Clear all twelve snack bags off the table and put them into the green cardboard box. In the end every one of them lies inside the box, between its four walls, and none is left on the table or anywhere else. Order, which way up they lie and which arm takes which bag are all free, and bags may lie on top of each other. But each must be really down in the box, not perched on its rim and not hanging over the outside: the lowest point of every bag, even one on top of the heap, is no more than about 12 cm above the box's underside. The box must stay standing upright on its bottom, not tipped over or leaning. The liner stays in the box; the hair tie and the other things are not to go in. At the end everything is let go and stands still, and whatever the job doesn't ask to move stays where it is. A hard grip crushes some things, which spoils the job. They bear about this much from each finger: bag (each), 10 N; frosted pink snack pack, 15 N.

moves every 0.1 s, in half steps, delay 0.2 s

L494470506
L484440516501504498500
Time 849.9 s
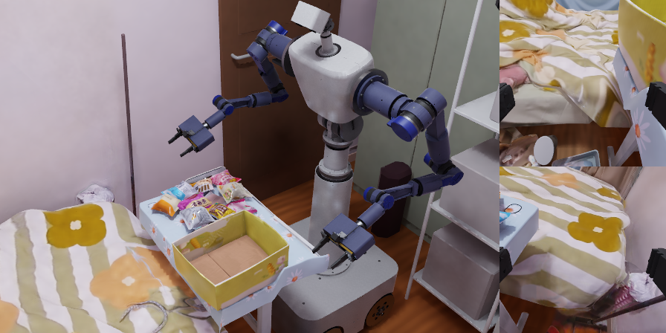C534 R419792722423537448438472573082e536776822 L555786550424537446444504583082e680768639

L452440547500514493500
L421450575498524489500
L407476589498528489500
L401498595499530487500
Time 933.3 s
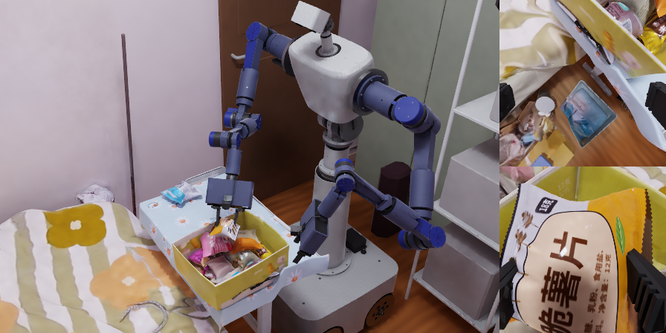C534 R481776567491571430401500513048e500747703 L532772543458591504511500599082e632758543

R507576483e486488496
R501554496
R501536498
R500516500
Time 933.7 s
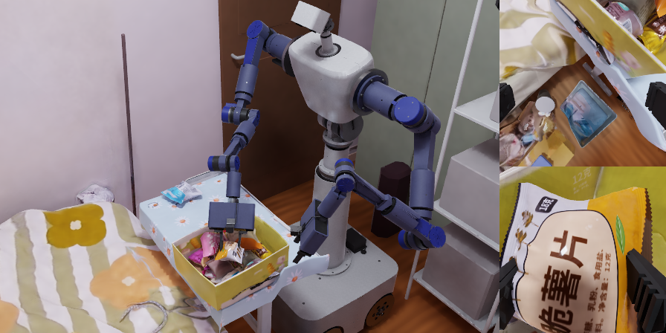C534 R482793561495571430400500507048e498742699 L532772543458591504511500599082e632758543

hold
hold
hold
hold
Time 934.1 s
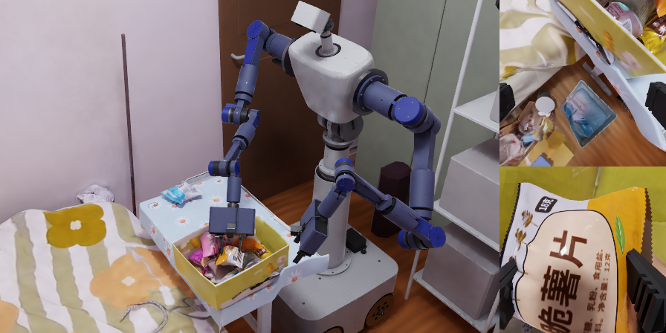C534 R482795561495571430400500507048e499742700 L532772543458591504511500599082e632758543

R498478503500498500534
R496454507500500500534
R478442543503506499521
R463438581504510498505
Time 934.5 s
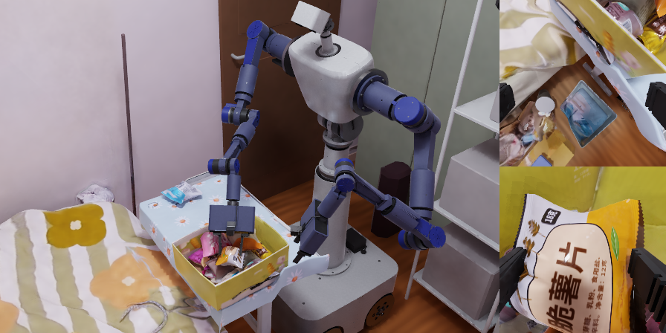C534 R482789562495571429400500507077e497745702 L532772543458591504511500599082e632758543

R449462603504514498500
R444494617506516499500
R441512624508518498500
R442516620509520497500
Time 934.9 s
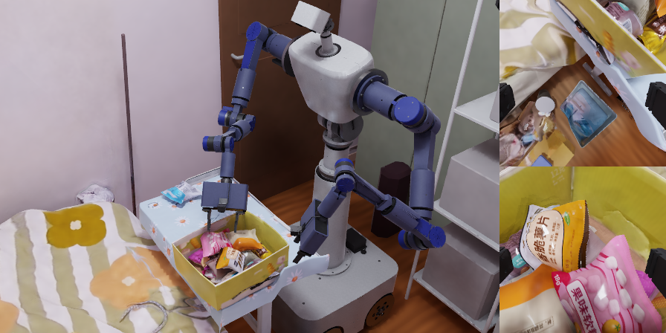C534 R472781582490573432401502517081e493756713 L532772543458591504511500599082e632758543

R441516622509520497500
R442516623508522498500
R445516619508522498500
R442516623509522497500
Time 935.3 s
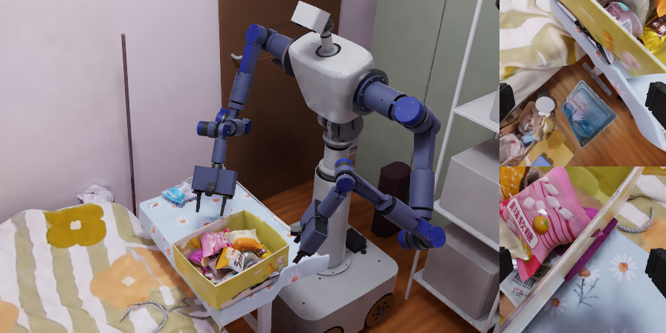C534 R459784612480578441406502534081e489768730 L532772543458591504511500599082e632758543

R442514620509522497500
R444512621509522497500
R444514621508520496500
R442514620507520497500
